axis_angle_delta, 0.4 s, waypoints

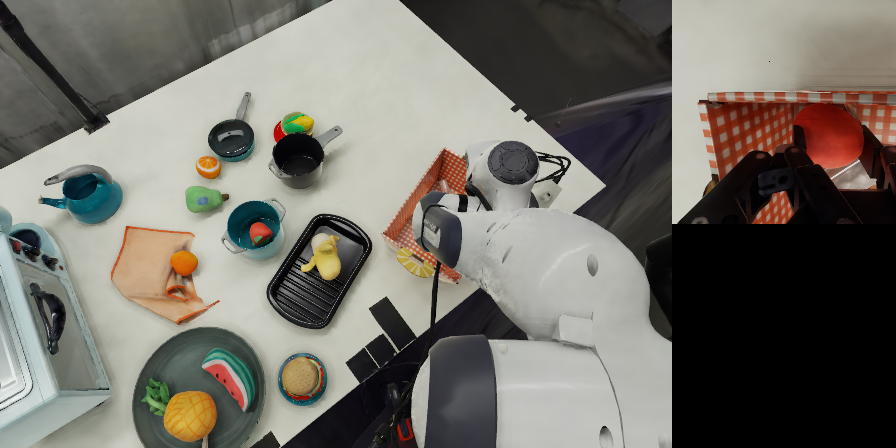R 337 -554 50, 3 -30 -95, -10 95 -30, 41. Camera 297 -62 858, 27 -28 -92, -71 -71 1

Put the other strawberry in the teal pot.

position: 0.8 3.1 11.5; rotation: 0.09 -0.23 -0.97 0.5; gripper: 0.1
